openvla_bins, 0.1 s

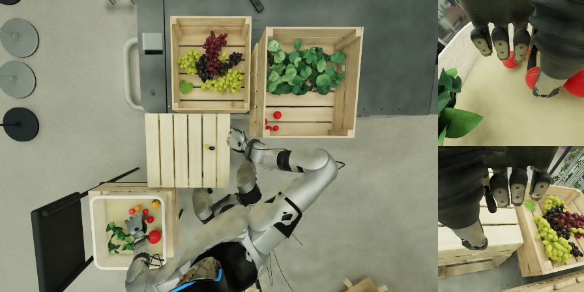R 79 -26 712, 17 2 99, -92 -36 17, 45, tips -18 63 142, -17 126 146, -20 81 88, -31 82 80, -48 89 77. L -384 368 850, -10 14 99, -52 -85 7, 25, tips 7 74 141, 5 114 141, 11 84 89, 24 88 82, 39 94 78. Camera 987, 0 10 -99

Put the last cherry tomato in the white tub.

128 128 128 128 128 128 147 128 128 128 128 128 128 128 128 128 128 128 128 128 128 128 128 128 129 128 128 128 0 128 128 128 128 128 128 128 128 128 128 128 128 128 128 128
